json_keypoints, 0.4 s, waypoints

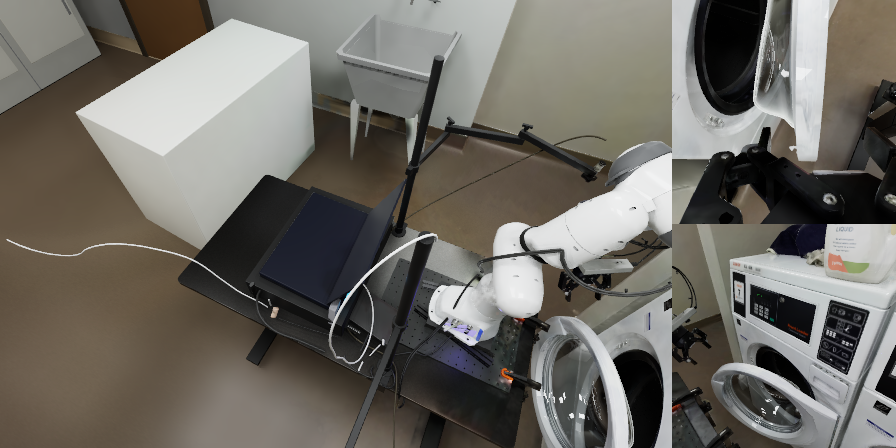R 306 222 -320, 35 -46 -81, -90 -42 -15, 88. Camera -210 -615 815, -26 54 -80, 90 43 0
{"arm": {"points": [263.8, 277.6, -222.7, 354.3, 244.8, -312.4, 257.3, 199.4, -328.4]}}

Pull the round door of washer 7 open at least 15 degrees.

{"arm": {"points": [263.3, 270.5, -218.6, 354.1, 235.8, -307.5, 257.0, 190.9, -323.3]}}
